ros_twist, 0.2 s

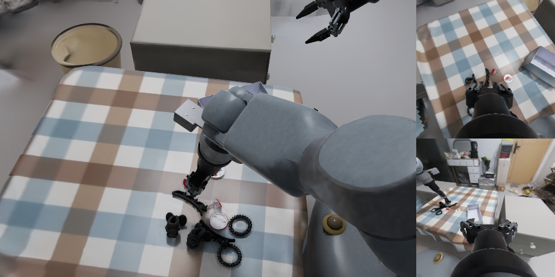R 297 -331 205, 79 19 -58, 24 -97 0, 101. L 498 93 74, 23 -11 -97, -44 -90 0, 33. Camera 404 569 851, 9 -62 -78, -99 -14 0

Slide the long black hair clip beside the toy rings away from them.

right_twist: {linear: {x: 0.000, y: 0.000, z: 0.000}, angular: {x: 0.00, y: 0.00, z: 0.00}}
right_gripper: {position: 0.101}
left_twist: {linear: {x: 0.011, y: -0.006, z: -0.036}, angular: {x: 0.00, y: 0.00, z: 0.00}}
left_gripper: {position: 0.032}
